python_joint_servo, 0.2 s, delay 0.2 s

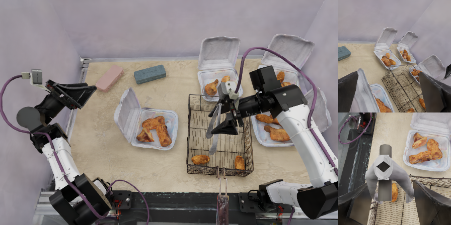R joints 18 73 80 -67 -65 -55, 191 -91 314, -10 92 -37, 99 9 -5, 59. L joints 39 61 43 46 74 -63, 292 316 377, 80 -59 13, -54 -62 57, 87. Camera -157 3 986, 50 6 -87, 3 -100 -5
right.servo_j([0.315, 1.278, 1.397, -1.175, -1.136, -0.965])
right.gripper.move(0.059)
left.servo_j([0.680, 1.060, 0.756, 0.799, 1.289, -1.094])
left.gripper.move(0.087)

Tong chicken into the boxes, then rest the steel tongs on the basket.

right.servo_j([0.339, 1.206, 1.114, -0.848, -1.215, -0.863])
right.gripper.move(0.055)
left.gripper.move(0.088)
